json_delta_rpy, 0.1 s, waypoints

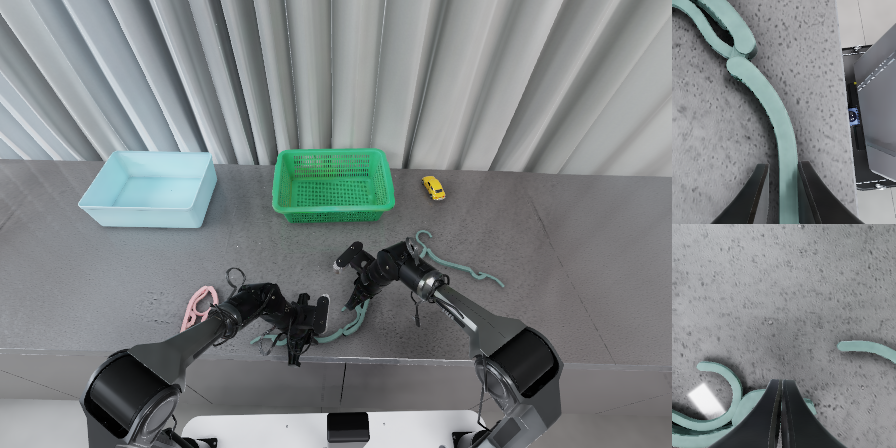R 336 -67 43, 20 22 -95, 75 -66 0, 0. L 230 52 13, -4 -44 -90, -100 9 0, 15. Camera -47 16 788, 63 -3 -78, -2 -100 2

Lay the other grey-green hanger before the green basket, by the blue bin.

{"right": {"position": {"x": -0.5, "y": 0.9, "z": -0.2}, "rotation": {"roll": 0.7, "pitch": 0.0, "yaw": 0.0}}, "left": {"position": {"x": -1.6, "y": -2.0, "z": 0.5}, "rotation": {"roll": -0.5, "pitch": -0.1, "yaw": 0.3}, "grip": 0.00}}
